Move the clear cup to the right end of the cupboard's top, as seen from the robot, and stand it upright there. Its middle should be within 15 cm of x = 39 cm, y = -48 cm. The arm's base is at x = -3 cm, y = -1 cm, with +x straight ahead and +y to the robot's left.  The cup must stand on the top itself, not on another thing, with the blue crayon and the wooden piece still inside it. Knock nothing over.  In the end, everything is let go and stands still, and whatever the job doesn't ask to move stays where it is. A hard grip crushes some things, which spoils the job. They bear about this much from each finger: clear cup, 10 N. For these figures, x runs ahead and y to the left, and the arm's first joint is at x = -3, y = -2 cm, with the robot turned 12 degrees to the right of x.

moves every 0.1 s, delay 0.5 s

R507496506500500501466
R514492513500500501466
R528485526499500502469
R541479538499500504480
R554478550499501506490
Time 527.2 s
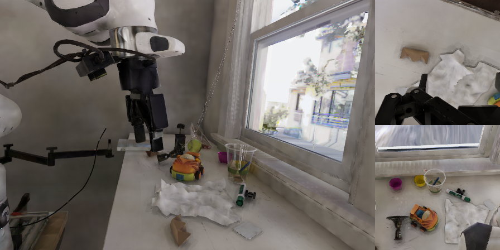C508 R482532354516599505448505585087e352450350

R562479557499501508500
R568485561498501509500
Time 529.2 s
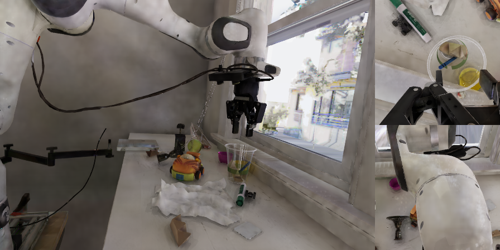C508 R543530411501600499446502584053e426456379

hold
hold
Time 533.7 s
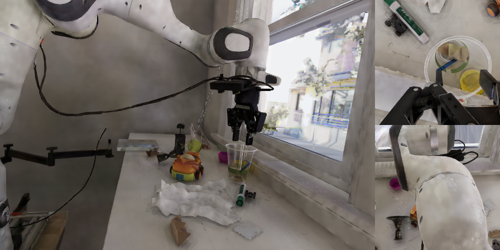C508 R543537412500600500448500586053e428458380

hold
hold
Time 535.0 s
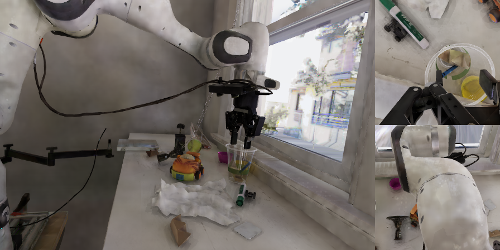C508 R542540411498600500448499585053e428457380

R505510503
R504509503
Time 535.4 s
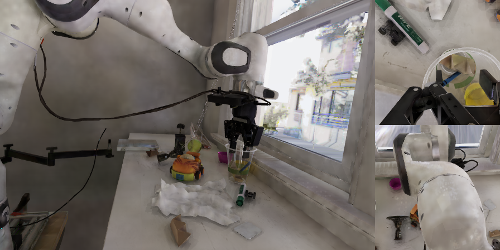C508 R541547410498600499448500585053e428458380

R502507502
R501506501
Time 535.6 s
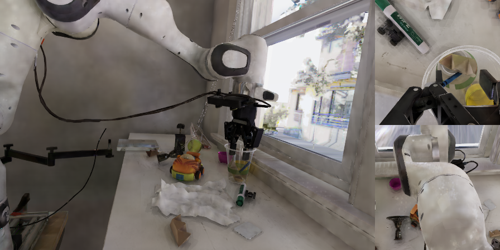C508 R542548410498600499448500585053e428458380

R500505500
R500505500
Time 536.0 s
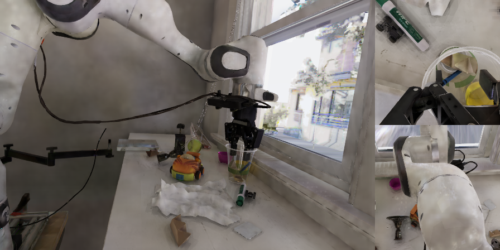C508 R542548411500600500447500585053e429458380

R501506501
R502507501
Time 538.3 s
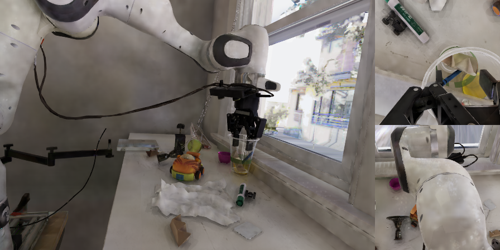C508 R544541412501600500447500585053e428458380

R498491498
R499495499
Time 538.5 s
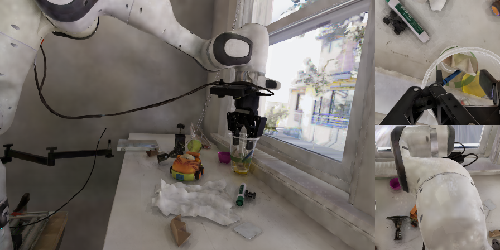C508 R544540412501600500447500585053e428458380

hold
hold
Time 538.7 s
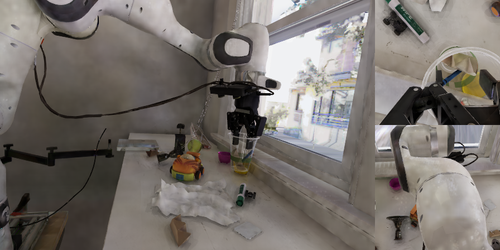C508 R544539412500600500447500585053e428458380

hold
hold
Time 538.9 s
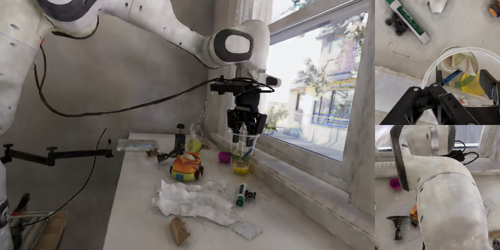C508 R543537412500600500447500585053e428458380

hold
hold
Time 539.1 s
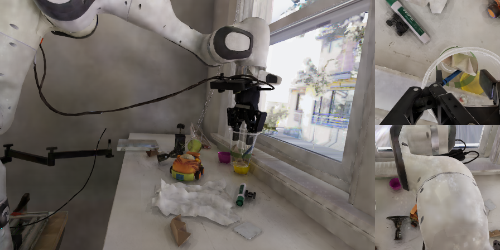C508 R543536411500600500447500585053e428458380

hold
hold
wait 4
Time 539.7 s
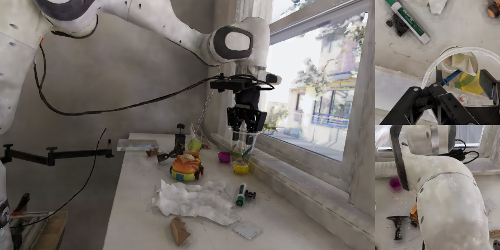C508 R543536411500600500448500585053e428458379

R498500490
R496498481
R493497463
R488495449
R483493433
R480493424501497498500
R478494420502497498500
R477495420502497498500
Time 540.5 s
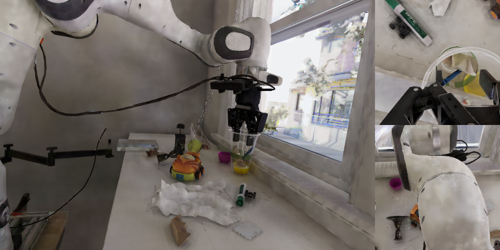C508 R543537409499600499449500586053e428457379

R477497421502496498500
R478497423501496497500
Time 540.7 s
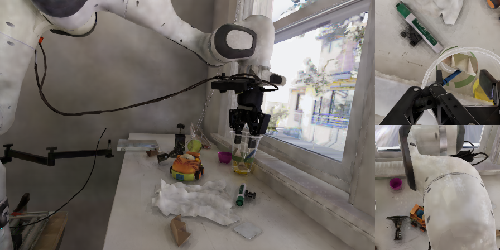C508 R543537401498600499450500586053e427456377

R479498424501496497500
R479497424501496497500
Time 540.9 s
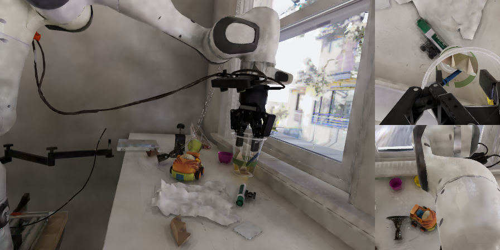C508 R540536385498600499450500587053e423454373

R480497426501496497500
R482497427501497497500
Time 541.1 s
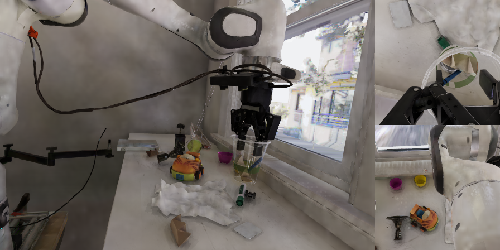C508 R538536372497600499450500587053e420452369

R484502434501497497500
R486506440501497497500
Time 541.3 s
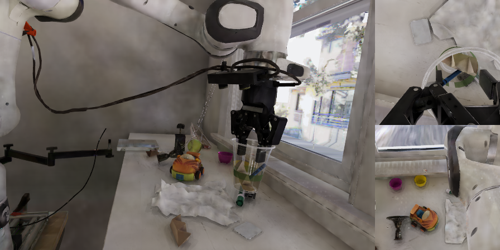C508 R536536363497600499450499587053e419451367

R491516456501496497500
R495525470501496497500
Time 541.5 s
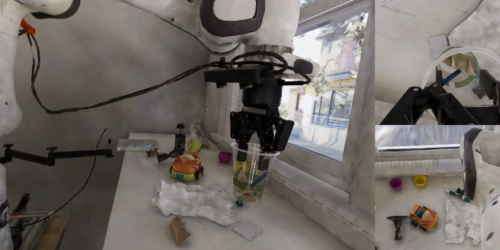C508 R533536350497600499450499587053e417450364

R499530485501497497500
R503532493501497497500
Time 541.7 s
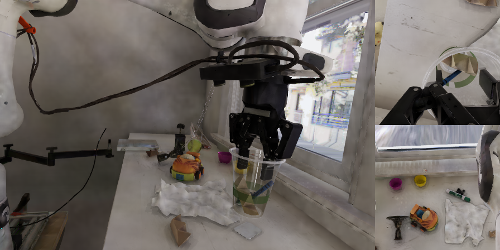C508 R530536338497600499450499587053e415449362

R505526498502497497500
R506520500502497497500
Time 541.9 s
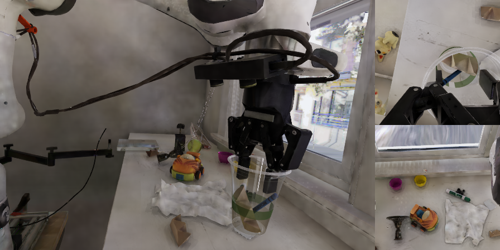C508 R527537328497600499450499587053e415449360

R506510501502498497500
R506504501502498497500
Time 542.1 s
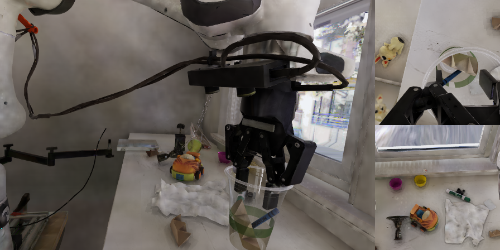C508 R525542322497600499449500586053e415449359

R506502501502498497500
R506502501502498497500
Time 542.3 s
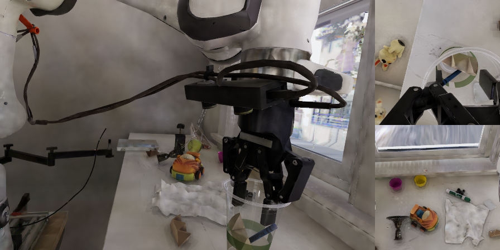C508 R525547322497600498449500586053e416450359

R506502501502498497500
R506502501502498497500
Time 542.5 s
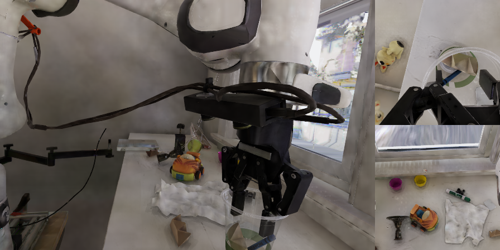C508 R525549322497600498449500586053e417450359

R505502501502498497500
R504502501
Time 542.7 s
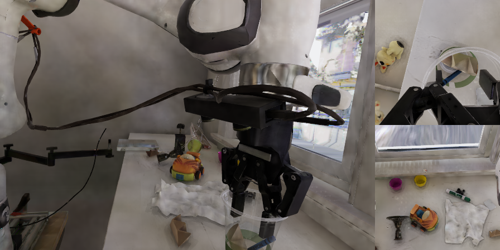C508 R525549322497600498449500586053e417450359

R502502501
R501501502
R501501502
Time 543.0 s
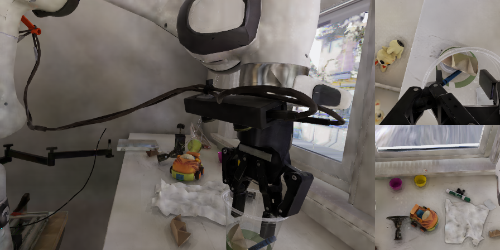C508 R526549322498600498448500586053e417450359

R500501502
R500501502
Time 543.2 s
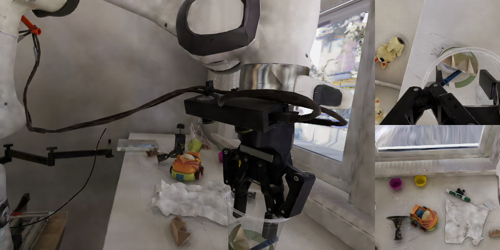C508 R526549322499600499448500585053e417450359

R500501502
hold
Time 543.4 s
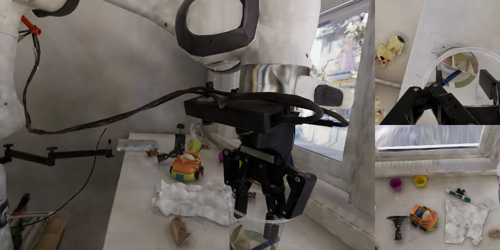C508 R527549321500600500447500585053e417450359

hold
hold
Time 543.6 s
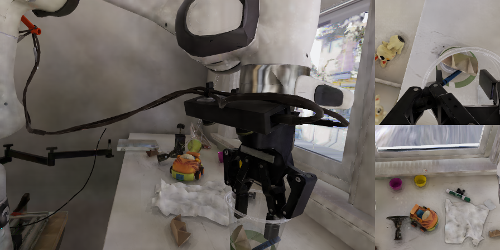C508 R527549322500600500447500585053e417450359

R499501501500501500490
R499501501500501500490
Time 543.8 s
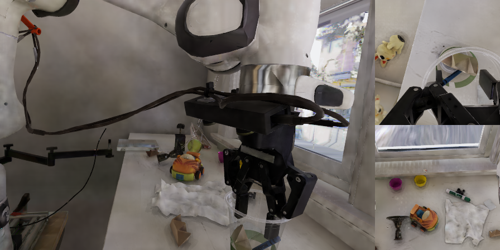C508 R527549322500600500447500585053e417450359

R499501501500501500492
R500498498
R500498498
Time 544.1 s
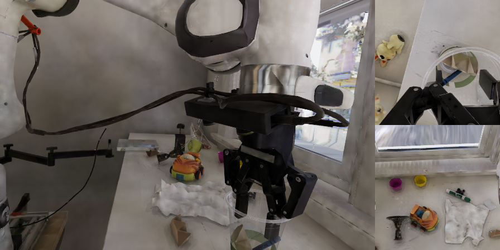C508 R527549322500600500447500585053e417450359

R500498498
R500498498
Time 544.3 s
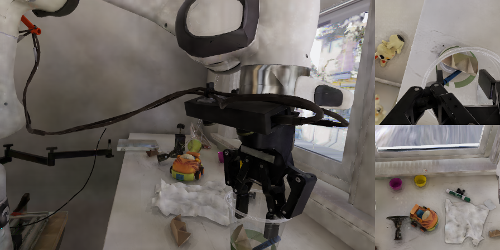C508 R527550322500600500447500585043e417450359

R500498498
R500498498
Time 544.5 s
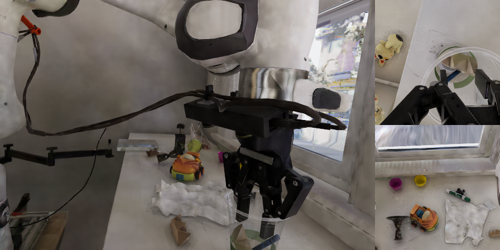C508 R527550322500600500447500585043e417450359

R500498498
R500491499
R500484499
R500470499
R499457499
R497448500
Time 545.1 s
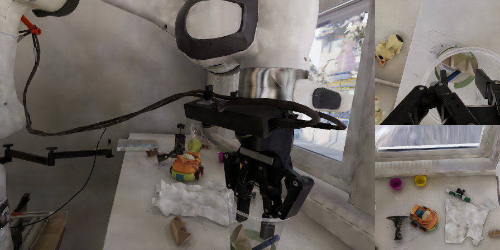C508 R527550322500600500447500585043e417450359

R495444499
R494451498
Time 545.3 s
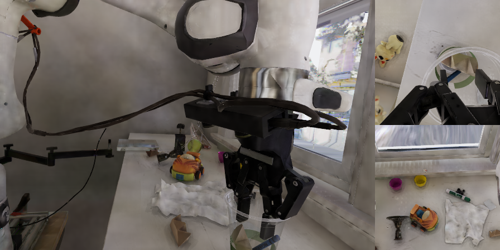C508 R527550322500600500448500585043e417450359

R494460497
R494474496498499503500
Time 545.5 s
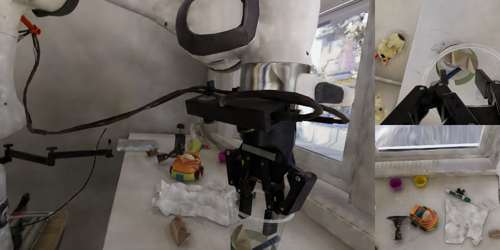C508 R528547322501600500448501585043e417450359

R495485495498499503500
R495492495498499503500
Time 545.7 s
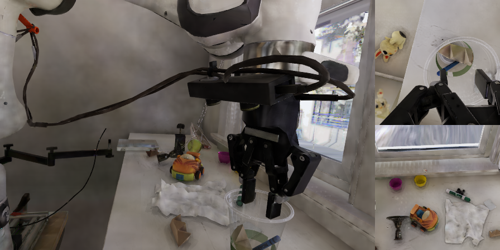C508 R528540323502600501448500585043e415449359

R495495494498499503500
R495495495497499503500
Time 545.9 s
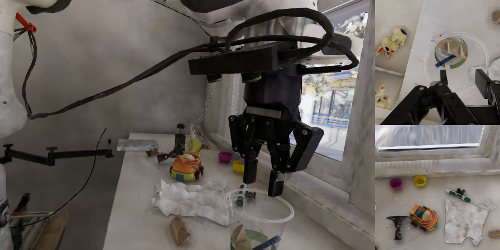C508 R528532323503600502448500585043e413448359

R495495495497499503500
R497495496498499502500
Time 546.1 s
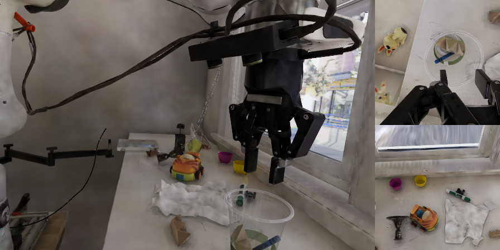C508 R528530323503600502448500585043e412448358

R499496497
R500498498
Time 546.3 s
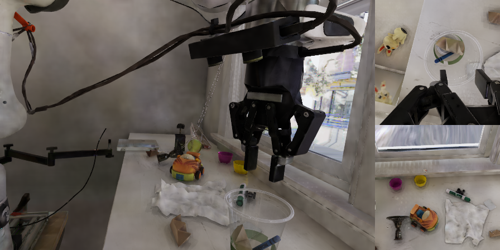C508 R528530323502600502448499585043e412448358

hold
hold
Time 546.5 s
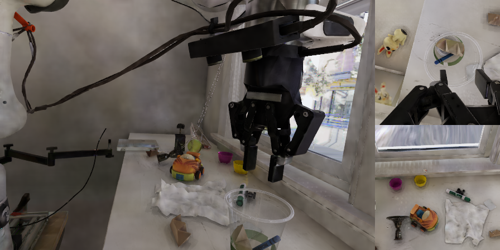C508 R527529323501600501448500585043e412448358

R501502501
R501502501
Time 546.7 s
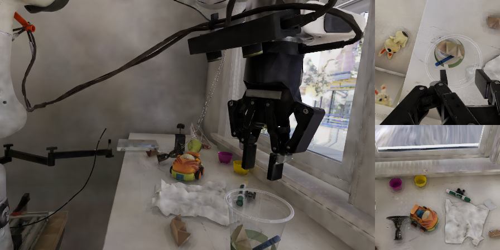C508 R527529322501600501447500585043e412448358

hold
hold
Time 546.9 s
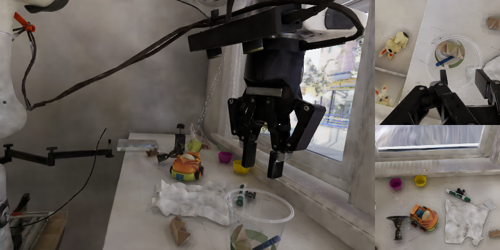C508 R526528322500600500447500585043e412448358

R501500500500500500540
R501500500500500500540
R501499500500500500540
R501500500500500500532
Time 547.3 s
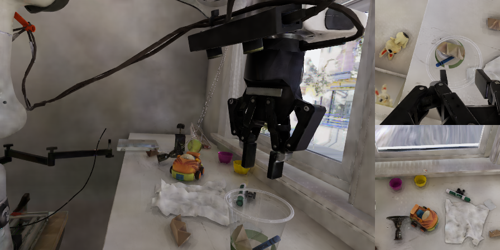C508 R526528322500600500447500585043e413448358

R500500500500500500522
R500500500500500500512
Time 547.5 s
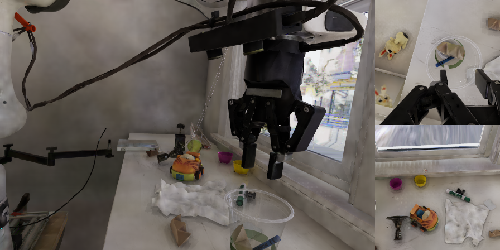C508 R527528322500600500447500585044e413448358

hold
hold
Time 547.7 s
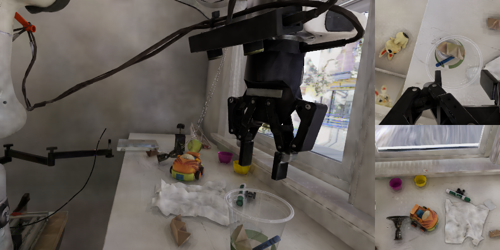C508 R527528322500600500447500585060e413448358

hold
hold
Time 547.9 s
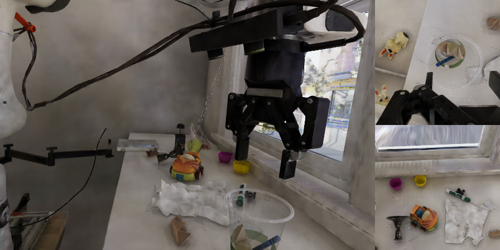C508 R527528322500600500447500585080e413448358

hold
hold
